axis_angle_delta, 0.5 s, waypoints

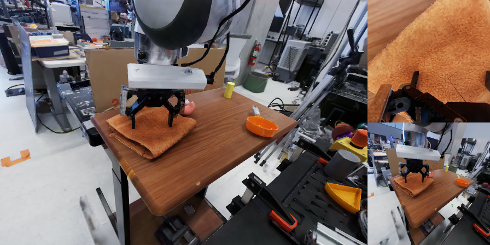R 595 231 19, 3 -1 -100, 34 94 0, 87. Camera 264 423 277, 63 -57 -52, -60 -79 14

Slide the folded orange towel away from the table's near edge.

position: -1.0 0.0 9.5; rotation: 0.26 0.92 -0.28 0.2; gripper: 8.7
